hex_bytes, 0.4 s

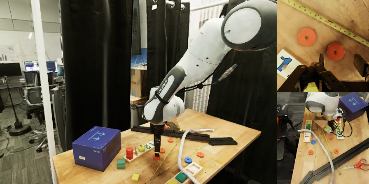R 84 496 696, -1 100 -1, -8 -1 -100, 52. Camera 537, -1 24 97, 100 2 0

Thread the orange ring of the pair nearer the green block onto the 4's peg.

7FF7FB8018008008005DE
